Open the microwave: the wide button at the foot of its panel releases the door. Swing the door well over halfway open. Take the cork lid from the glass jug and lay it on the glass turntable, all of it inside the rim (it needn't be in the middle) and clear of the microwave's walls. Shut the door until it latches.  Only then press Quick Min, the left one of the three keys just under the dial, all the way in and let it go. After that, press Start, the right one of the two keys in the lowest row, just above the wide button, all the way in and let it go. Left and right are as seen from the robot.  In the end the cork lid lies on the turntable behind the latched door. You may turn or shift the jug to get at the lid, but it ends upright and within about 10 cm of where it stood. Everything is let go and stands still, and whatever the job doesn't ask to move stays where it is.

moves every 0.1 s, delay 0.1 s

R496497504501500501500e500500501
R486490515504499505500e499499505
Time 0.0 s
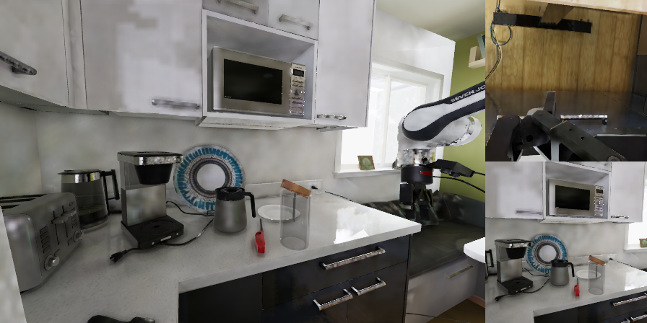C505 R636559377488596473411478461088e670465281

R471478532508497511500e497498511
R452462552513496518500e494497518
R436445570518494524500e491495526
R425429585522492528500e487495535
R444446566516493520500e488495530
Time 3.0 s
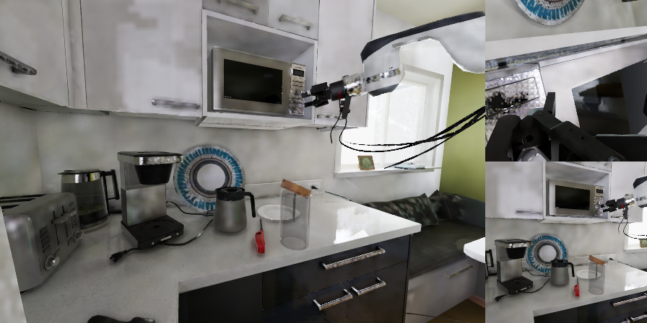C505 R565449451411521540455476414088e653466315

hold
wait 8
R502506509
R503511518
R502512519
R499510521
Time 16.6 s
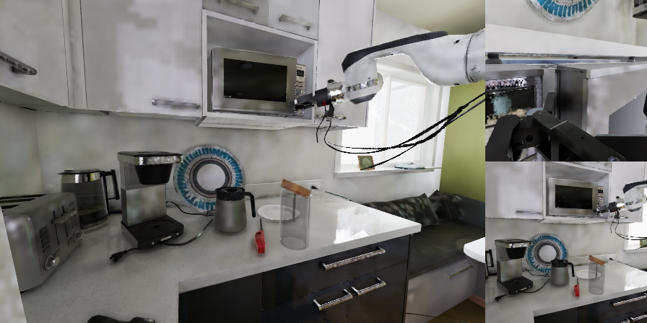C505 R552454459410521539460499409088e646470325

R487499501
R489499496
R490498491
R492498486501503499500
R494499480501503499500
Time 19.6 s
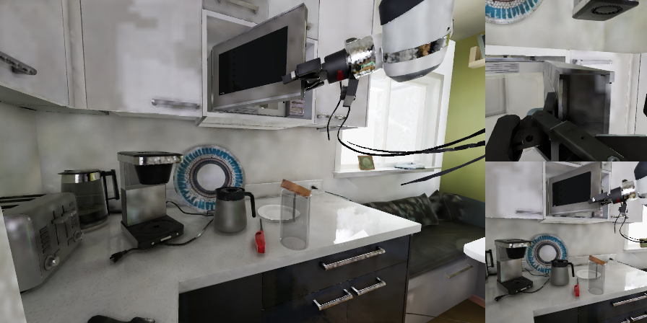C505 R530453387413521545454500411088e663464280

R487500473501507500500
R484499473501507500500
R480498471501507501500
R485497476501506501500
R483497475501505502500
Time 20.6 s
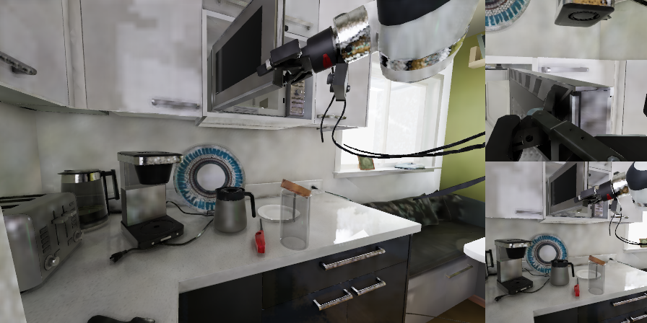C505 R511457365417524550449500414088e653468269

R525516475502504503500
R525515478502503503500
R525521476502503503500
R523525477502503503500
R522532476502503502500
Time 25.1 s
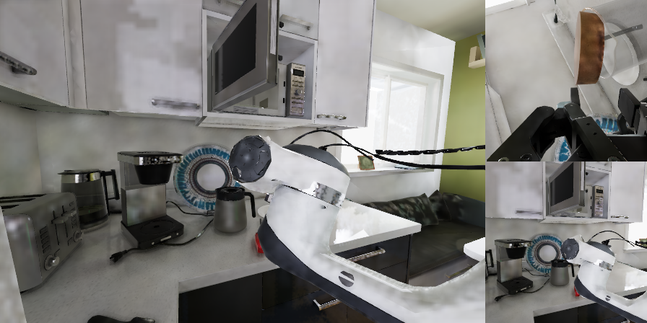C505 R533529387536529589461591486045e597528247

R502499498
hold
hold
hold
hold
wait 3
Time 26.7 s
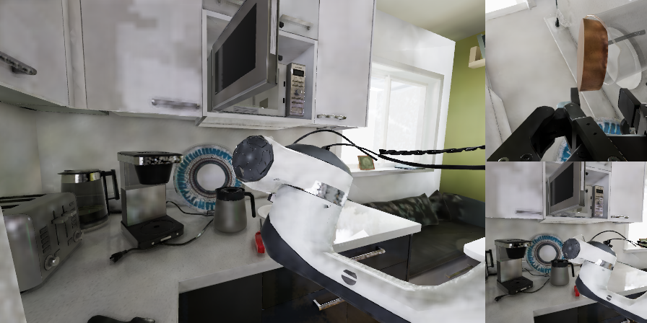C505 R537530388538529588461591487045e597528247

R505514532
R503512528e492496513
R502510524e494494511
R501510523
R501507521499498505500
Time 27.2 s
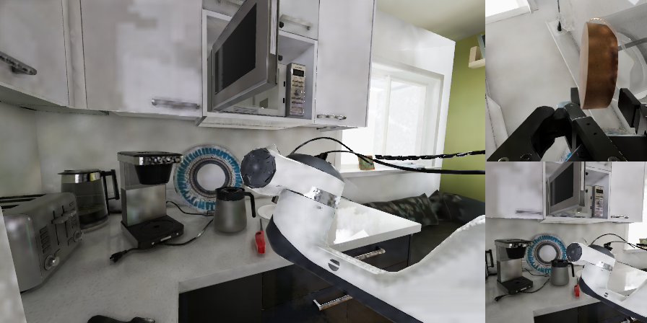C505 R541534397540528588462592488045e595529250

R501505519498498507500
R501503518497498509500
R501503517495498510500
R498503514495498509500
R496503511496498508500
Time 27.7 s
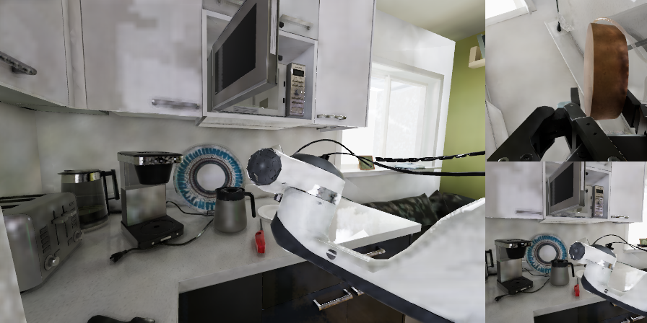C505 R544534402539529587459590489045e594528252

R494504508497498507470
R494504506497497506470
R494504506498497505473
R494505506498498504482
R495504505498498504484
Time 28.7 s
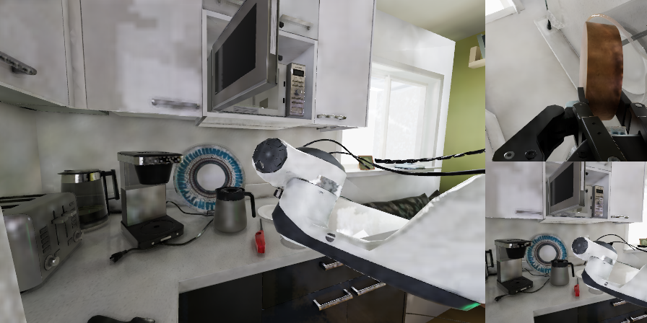C505 R544534405535534587453587485031e594524253

R497504499
R495493498
R493483498
R493472498
R495461498
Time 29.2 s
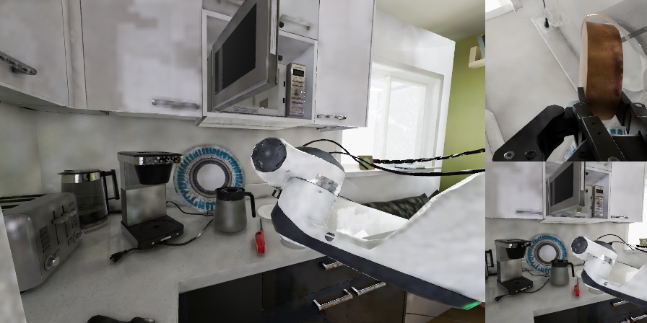C505 R542534404534535587452586484031e594523254

R499449498
R502441498500502497490
R505453497500502496490
R507467497500502495490
R507481496500503495490
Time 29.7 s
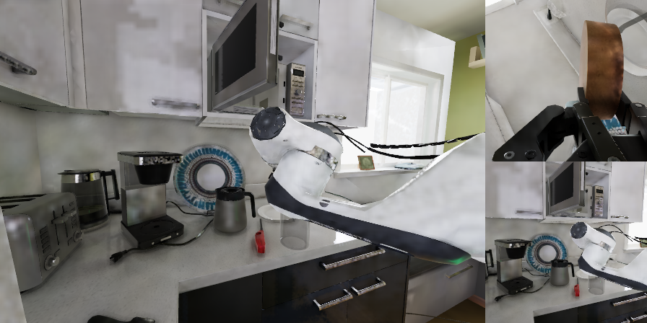C505 R539520405531536588449585483031e594518256

R508487495501503494490
R508487495502503494490
R508488495502503494490
R506489496502503495490
R504491497501502497490
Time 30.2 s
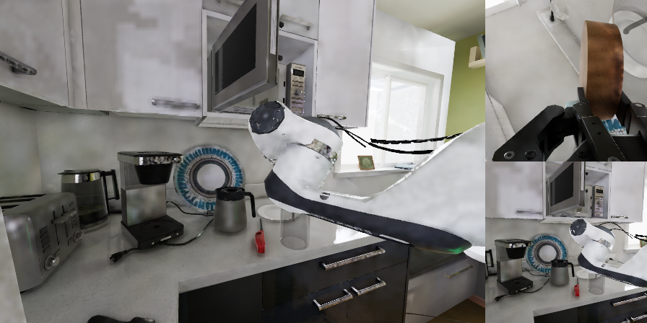C505 R540518404533536587451586483031e594517257

R503494498
R502496499
hold
hold
hold
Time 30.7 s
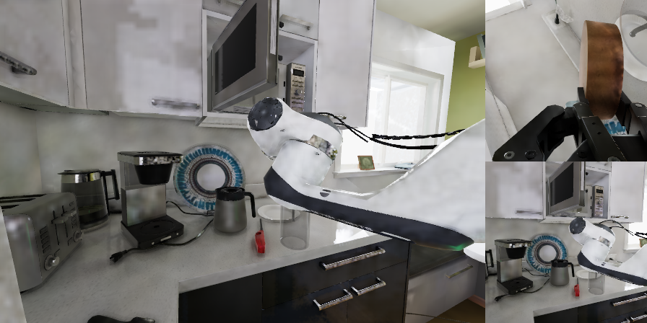C505 R541516404535535587453587484031e595516257

hold
R501499503501495498490
R501497505501489496490
R502494509501482495490
R503494510501477494490
R505496509500474494490
R505499508498473494490
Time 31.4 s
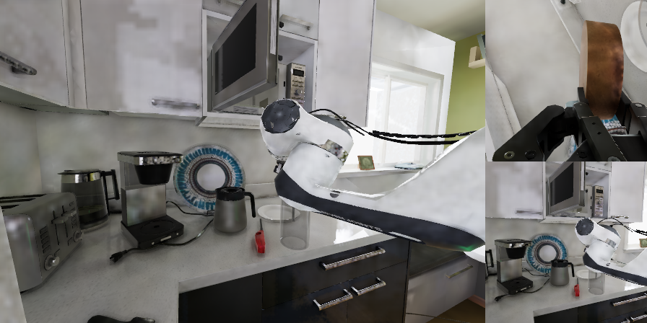C505 R540512407524530592462591481031e596515255

R504501507496472494490
R503502507495471494490
R502503507495470494490
R500505507494470494490
R499507507494469494490
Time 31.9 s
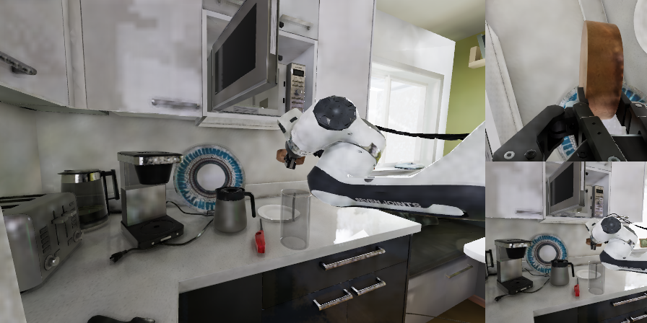C505 R542507411499526597481595474031e605504253

R497508506493469494490
R496505506494469495490
R494503506494468495490
R492492508495468496490
R490483510496467496490
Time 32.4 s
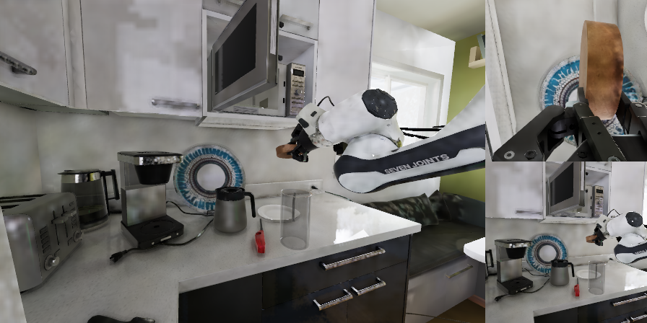C505 R545502416473528592502596472031e619483263

R487468512498470498490
R482459515499472500490
R477451516501477502490
R474446516502481503490
R473444515504485504490
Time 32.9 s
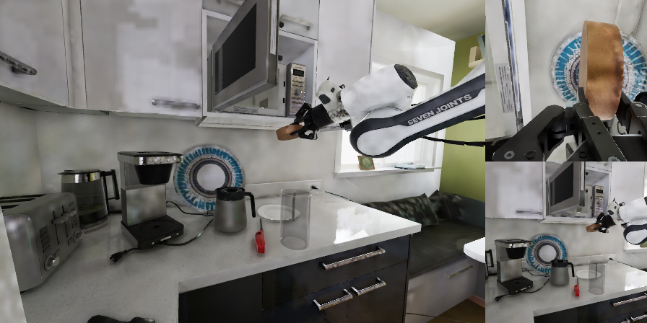C505 R547481422449526582513597477031e644466282

R474440514504489504490
R474437513505491504490
R476435513505493504490
R473436517505493505490
R470437521505493506490
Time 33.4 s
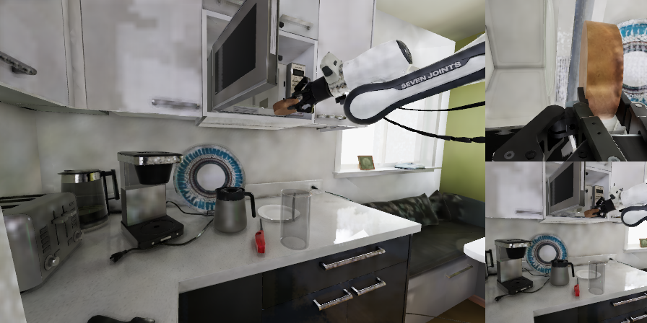C505 R545454428441516579511599488031e653464296

R462453527504493506490
R456468533503494505490
R455483532502494505490
R452495535501495505490
R450502536501495505490
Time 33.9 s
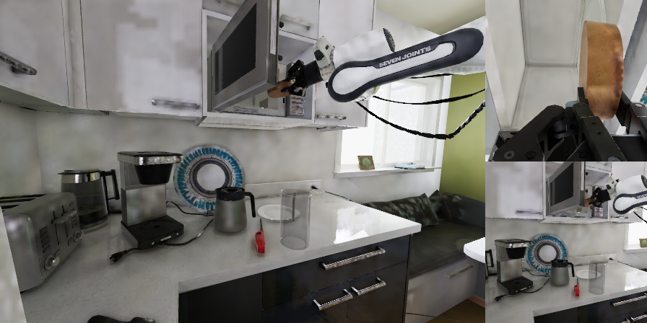C505 R539437438437508578507600495031e649465309

R452504532501495504490
R452506532500496505490
R453507530500496505490
R455507526500496505490
R461507520499497505490
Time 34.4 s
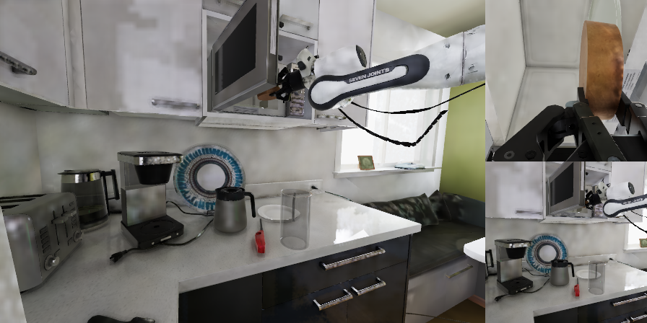C505 R529438450436505576507600498031e641471324

R465506516499497505490
R468505513499497504490
R470505510498497504490
R472506507498497504490
R473506505498497504490
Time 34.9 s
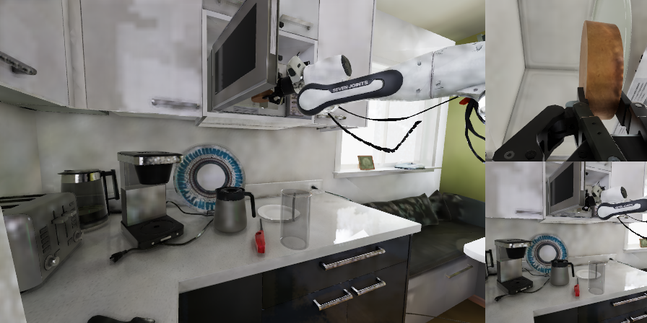C505 R523439457435503576505600500031e635477333

R474507503499497503490
R474507503499497503490
R474508503498497503490
R476508501498497503490
R478507499498497503490
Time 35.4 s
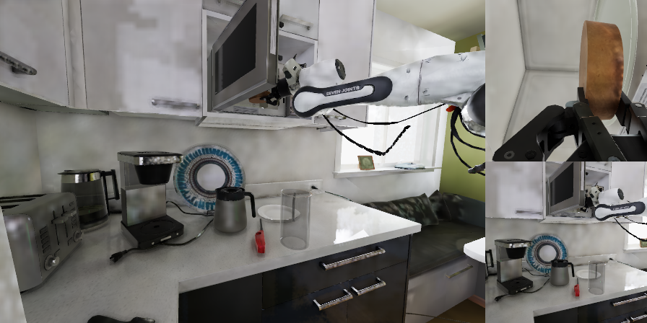C505 R520439460435502576504600500031e632481337

R480507496498497502490
R481507495498497502490
R481507494498497502490
R482507494498497502490
R484507495499498501490
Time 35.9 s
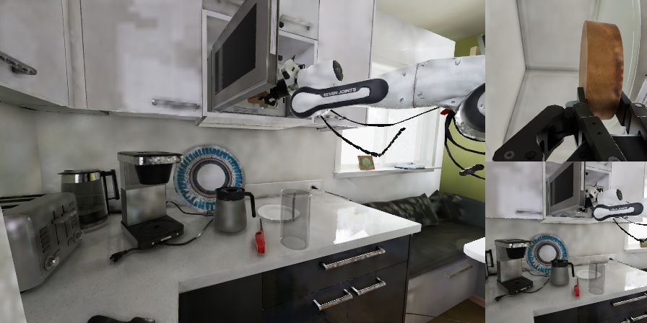C505 R518439461434502575503600500031e630482338

R490505497
R495502499
hold
R502498501
R503499500
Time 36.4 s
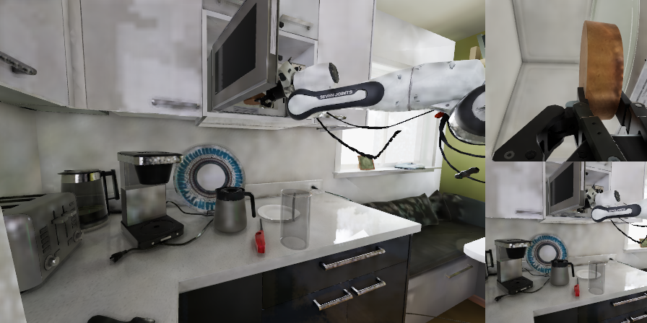C505 R514441460433502574502600499031e628484339

R502500500
hold
hold
hold
hold
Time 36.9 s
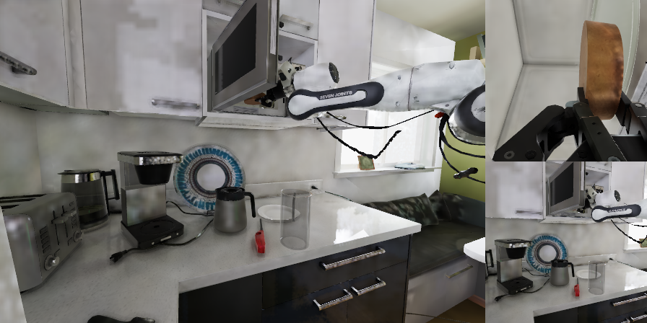C505 R515441460433502574502600499031e628484339

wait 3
R500504501
R498507504
R496511506
R494514507
R494511506
R495507504
R497502503501500502524
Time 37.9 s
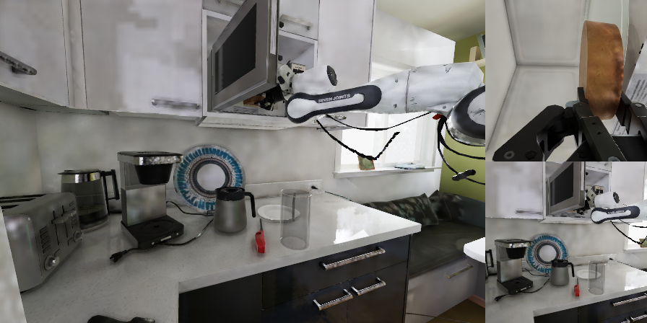C505 R514445462433504574503600498031e628485340

R498499502501500502524
R498498502501500502524
R498498501501500502515
R498499502501500502506
R498500502
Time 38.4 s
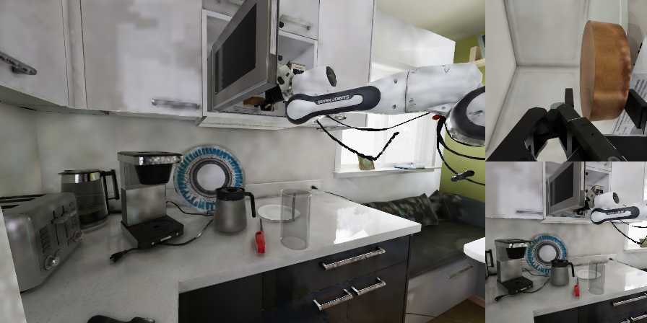C505 R514444462433503575502600498055e627485340

R498501502
hold
hold
hold
hold
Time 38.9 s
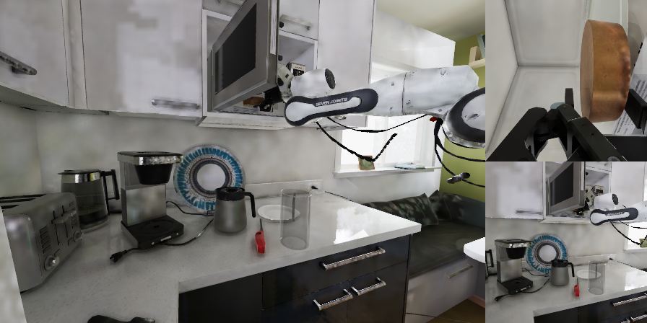C505 R513445462433502575501600499055e626486341

hold
R506501493
R512501487
R518502481
R522504476
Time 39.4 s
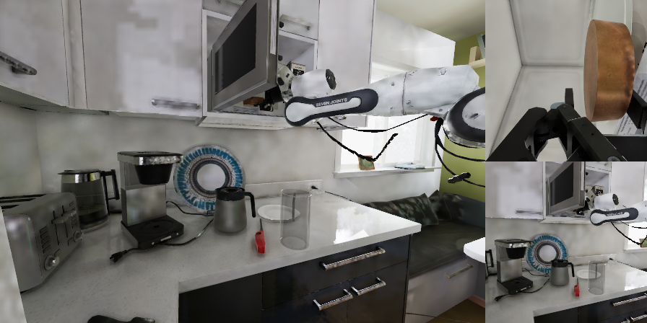C505 R513444461433499574499600500055e627485340

R526506472498500497500
R529508471497500497500
R523509477498500497500
R515509483499500498500
R507510487500500499460
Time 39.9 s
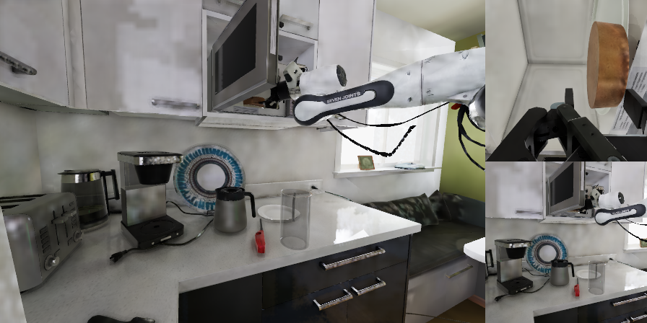C505 R519442456433498574499600501055e632478334

R503509492500500500460
R501508495500500500460
R501505497500500500460
R500504504500501500467
R497504510501501501477
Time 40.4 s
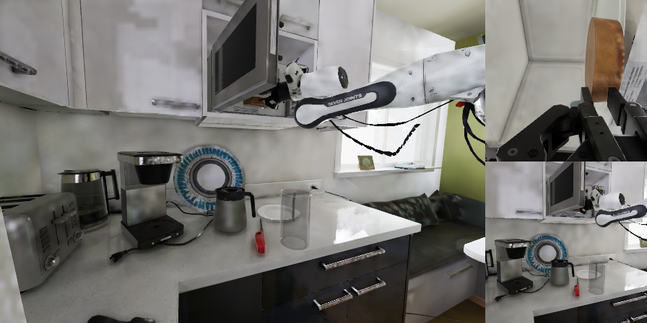C505 R519443454433497574498600502019e632478332

R495503518501501501486
R492502524501502501495
R491501529
R491500531501502501500
R493500525
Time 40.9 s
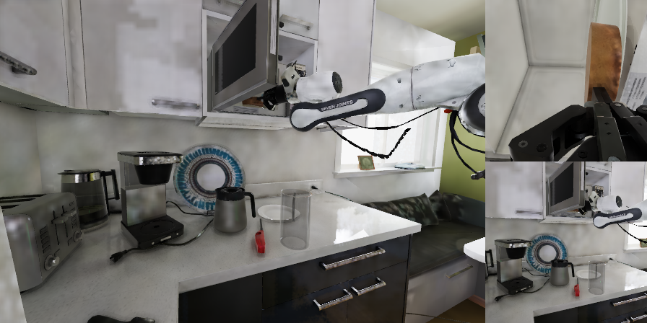C505 R517444460434495575497600504000e629482336

R495500524
R496499523500502500500
R497499522
R498499519
R498500517
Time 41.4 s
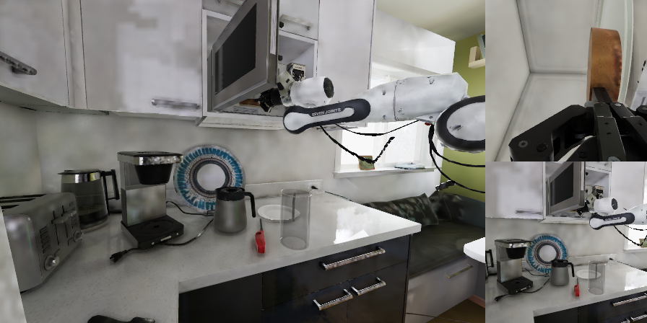C505 R515444466435493576494600505000e624490343

R499501516
R500501515
R500501516500501497500
R500501516
R501501514
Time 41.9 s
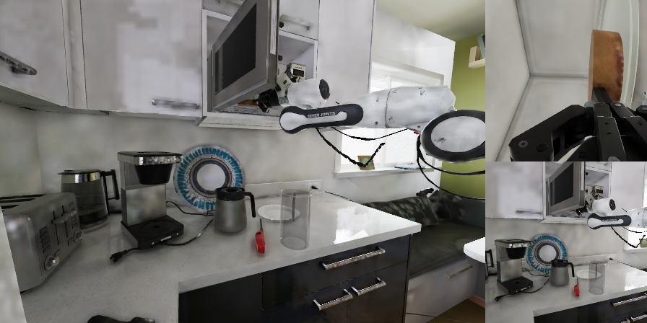C505 R513444470436492576494600505000e621496347

R502502511
R503502509
R503502507
R503502506498501498500
R503503505498501497500
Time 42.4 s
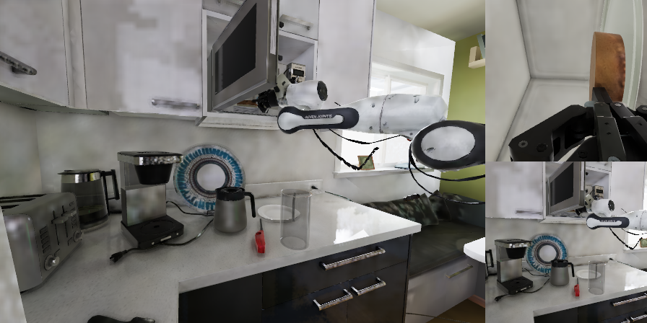C505 R513443472436492576494600506000e619500350

R503502504
R502502502
R501501501
hold
hold
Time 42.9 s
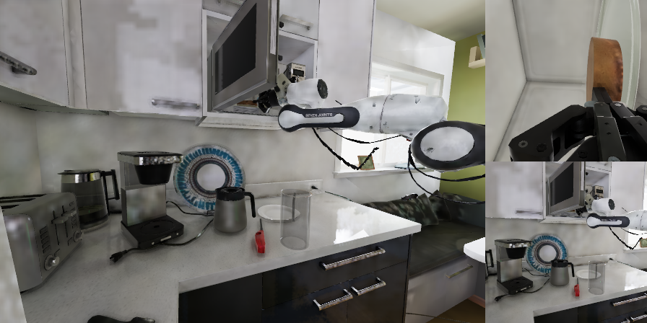C505 R514444473437494577497600505000e619501350

hold
hold
R502501496
R505501492
R512500483
